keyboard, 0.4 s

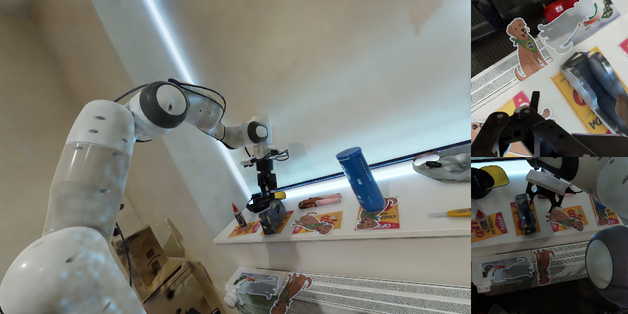R 29 250 812, -37 92 -10, -27 -1 96, 80. Camera 400, -2 4 100, 89 45 0

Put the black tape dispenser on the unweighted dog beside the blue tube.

> a5 f6 w39 i7 q22 l11
